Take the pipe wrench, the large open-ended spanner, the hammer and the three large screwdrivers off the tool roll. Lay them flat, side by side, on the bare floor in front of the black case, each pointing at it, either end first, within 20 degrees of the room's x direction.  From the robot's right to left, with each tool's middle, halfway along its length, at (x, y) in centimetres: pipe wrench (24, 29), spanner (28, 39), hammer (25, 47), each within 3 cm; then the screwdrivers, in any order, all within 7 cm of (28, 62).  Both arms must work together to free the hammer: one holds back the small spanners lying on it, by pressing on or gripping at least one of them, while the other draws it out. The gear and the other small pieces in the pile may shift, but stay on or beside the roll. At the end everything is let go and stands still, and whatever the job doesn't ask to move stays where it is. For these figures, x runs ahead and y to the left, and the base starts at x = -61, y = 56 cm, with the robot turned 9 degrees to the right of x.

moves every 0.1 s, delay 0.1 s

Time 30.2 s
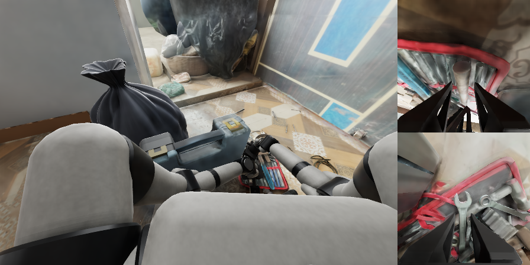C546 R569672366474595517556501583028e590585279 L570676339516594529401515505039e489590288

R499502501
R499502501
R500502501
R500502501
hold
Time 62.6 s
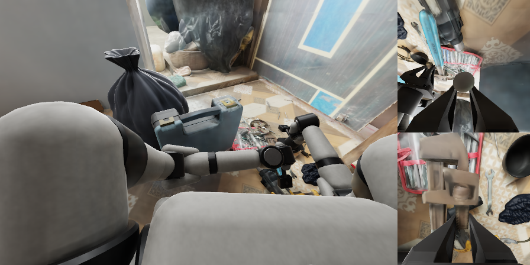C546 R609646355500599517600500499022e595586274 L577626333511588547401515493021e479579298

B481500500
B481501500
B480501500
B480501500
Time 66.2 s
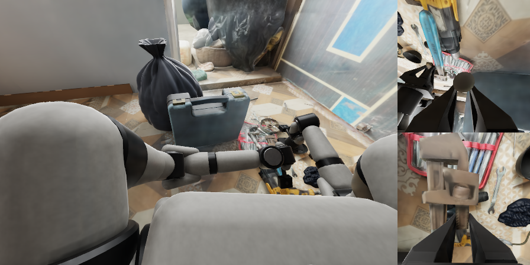C546 R609646355500599517600500499022e595586274 L577626333511588546401515493021e479579298

B493484519
B493484519
B493484518
B494484519
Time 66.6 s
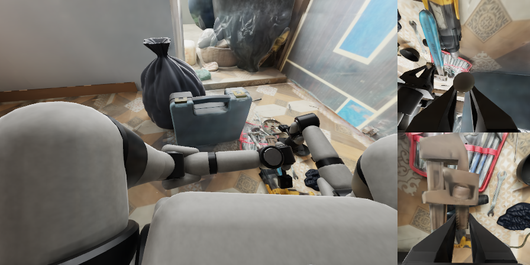C546 R609646355500599517600500499022e595586274 L577626333511588546401515493021e479579298

B494484518
B494484519
B493484519
B493484519
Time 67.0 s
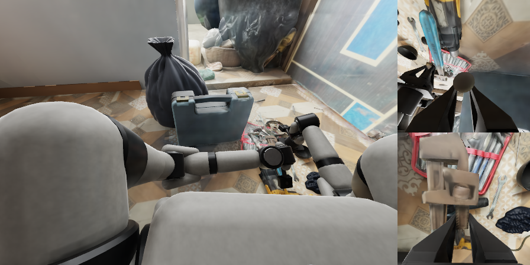C546 R609646355500599517600500499022e595586274 L577626333511588546401515493021e479579298

B493484519
B494484519
B494484519
B494484519
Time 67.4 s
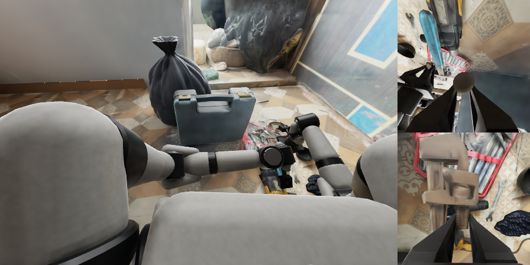C546 R609646355500599517600500499022e595586274 L577626333511588546401515493021e479579298

B494484519
B493484519
B493484519
B493484519
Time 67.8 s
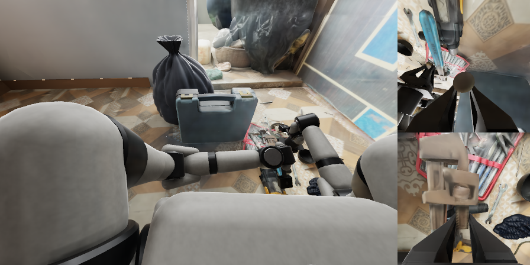C546 R609646355500599517600500499022e595586274 L577626333511588546401515493021e479579298

B493484519
B494484519
B494484519
B494484519
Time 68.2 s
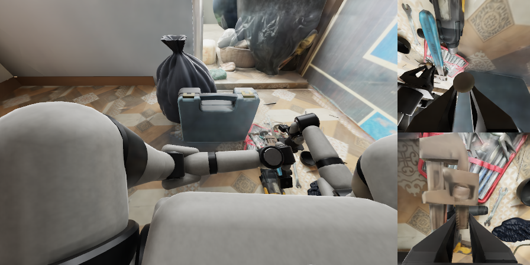C546 R609646355500599517600500499022e595586274 L577626333511588546401515493021e479579298

B493484519
B495488513
B496492507
hold
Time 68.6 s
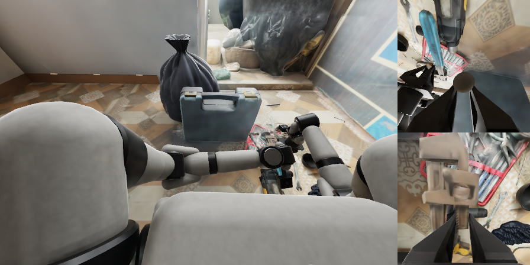C546 R609646355500599517600500499022e595586274 L577626333511588546401515493021e479579298

hold
hold
hold
L489502501
L479503502
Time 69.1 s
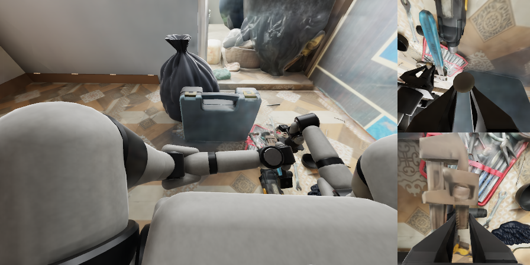C546 R609646355500599517600500499022e595586274 L576626333511588546401516493021e477578298

L468505503500501501490
L464506504499502501490e465488504
L462504505e463484504
L475501505
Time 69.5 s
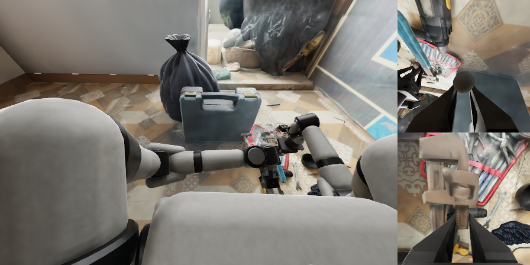C546 R609646355500599517600500499022e595586274 L562629335510589545401514494021e467576298

L478501503500501500490
L473502501
L463504504500502500490
L471506503
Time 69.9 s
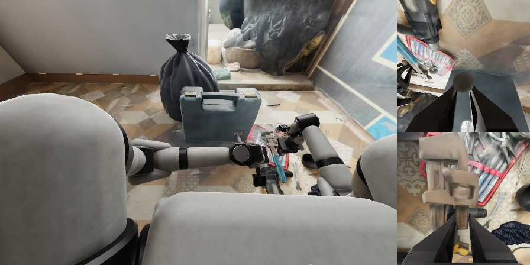C546 R609646355500599517600500499022e595586274 L552630336512588546401515497021e457572298

L472503503e477485498
L472499503500502499490e474482497
Re505496500 L464499507
Re505496500 L471504504
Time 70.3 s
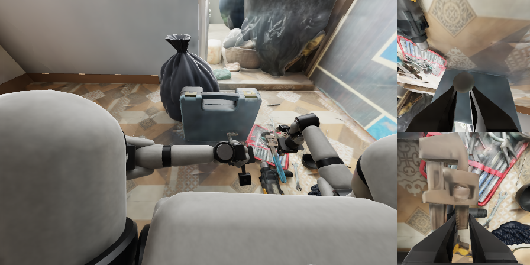C546 R608646355499599517600501499022e595586274 L540631338512588545401515498021e447567297

R504501500 L473503503499501501490
R504501499 L472501503
L464501506500501499490
L471502507
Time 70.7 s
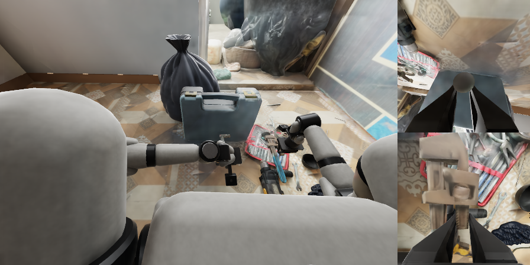C546 R609646355500599517600500499022e596585274 L528634338513589543401514500021e438562294

L474503505500501500490
L474504504499502499490
L467506506
R493503501 L464511507499500501490
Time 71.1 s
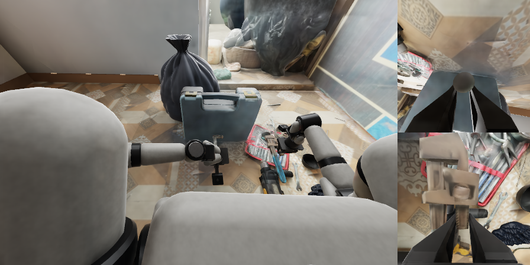C546 R609646355500599517600500499022e596585274 L517637340513590542401514501021e432557290

R484505503e494503503 L466515506498501500490
R481506503e493504504 L472513505
R472508505 L481513504498499501490
R466509507 L490517501497500500490
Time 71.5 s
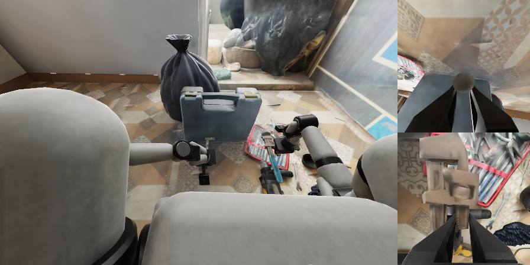C546 R603647357501599517600499499022e593587275 L506642341513591539401513503021e428555288

R461511506 L495517501497500499490
R460512503 L498518500497500499490
R460513503498500502490 L500518501497500500490
R461512504 L501518500497500499490
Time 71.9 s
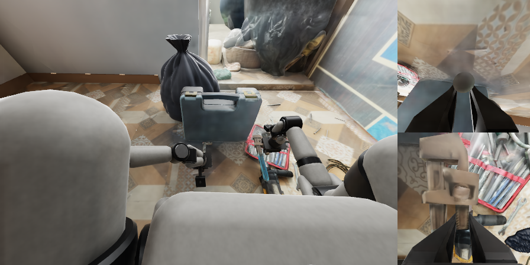C546 R589651360500598517600500499022e584591278 L505650340513593535401513503021e429558288

R474507503 L502510501
R473507503 L501511501498499499490
R470511503 L500514502497500500490
R460515504 L500519500497500500490
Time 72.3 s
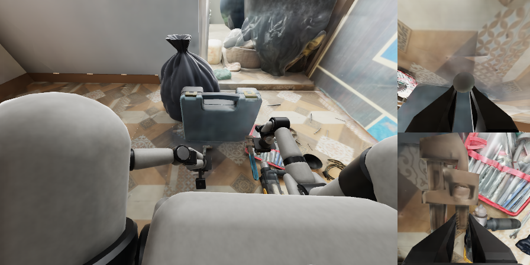C546 R580654362501599516600499498022e576593280 L506655340514594532401514503021e431561289

R470510503 L498514498
R474513503 L498518495496500500490
R476520503 L498522496495500500490
R475519501 L498521496496499500490
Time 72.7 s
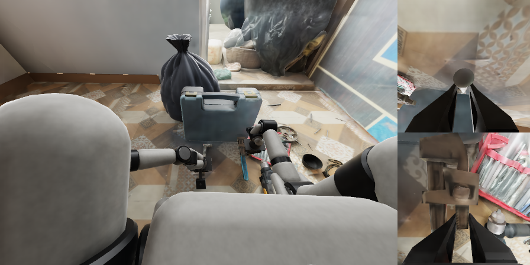C546 R570661363501599516600500498022e569594282 L506661340514595529401514503021e434564290

R473521500 L499521495496500500490
R476525502 L498525496496500500490
R481520500 L498519497497500501490
R484517500 L499515496497500501490
